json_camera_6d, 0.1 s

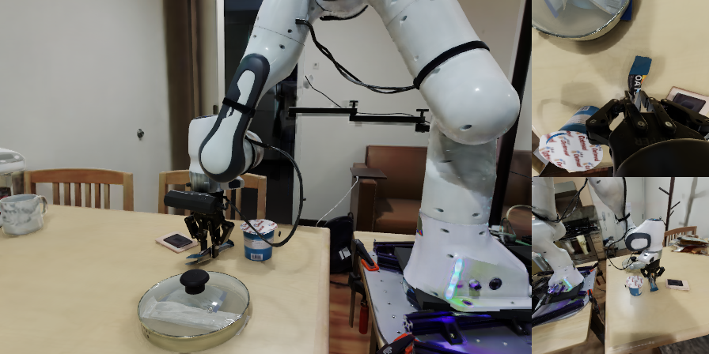R -146 194 835, -2 97 23, -91 -11 39, 31. Camera 399, 2 -97 -23
{"arm": {"position": [-0.146, 0.194, 0.835], "rotation": [-0.403, 0.206, -0.892, -0.915, -0.110, 0.388], "gripper": 0.031}}

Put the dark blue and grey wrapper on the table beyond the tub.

{"arm": {"position": [-0.146, 0.194, 0.836], "rotation": [-0.405, 0.206, -0.891, -0.914, -0.110, 0.390], "gripper": 0.007}}
